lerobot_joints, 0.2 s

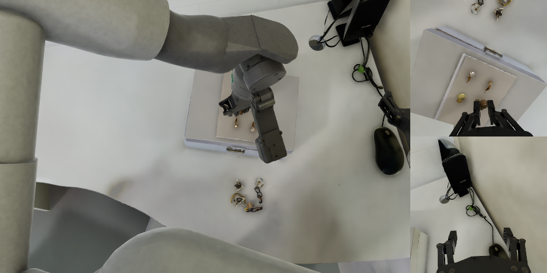R joints -7 20 0 -124 31 60 -11, 474 -234 226, 82 10 -57, 12 -99 -1, 72. L joints -107 13 133 -93 -30 15 -51, 390 52 138, 1 1 -100, -65 76 0, 13. Camera 126 37 917, 23 8 -97, 32 -95 0
{"right_j1.pos": -7.0, "right_j2.pos": 19.9, "right_j3.pos": -0.2, "right_j4.pos": -124.3, "right_j5.pos": 30.5, "right_j6.pos": 60.4, "right_j7.pos": -11.4, "right_grip.pos": 100, "left_j1.pos": -106.9, "left_j2.pos": 12.5, "left_j3.pos": 133.0, "left_j4.pos": -92.8, "left_j5.pos": -30.0, "left_j6.pos": 15.3, "left_j7.pos": -51.0, "left_grip.pos": 18}

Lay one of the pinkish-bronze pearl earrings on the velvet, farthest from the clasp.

{"right_j1.pos": -7.0, "right_j2.pos": 19.9, "right_j3.pos": -0.2, "right_j4.pos": -124.3, "right_j5.pos": 30.5, "right_j6.pos": 60.4, "right_j7.pos": -11.4, "right_grip.pos": 100, "left_j1.pos": -104.2, "left_j2.pos": 11.9, "left_j3.pos": 134.2, "left_j4.pos": -81.3, "left_j5.pos": -24.1, "left_j6.pos": -0.5, "left_j7.pos": -53.8, "left_grip.pos": 8}
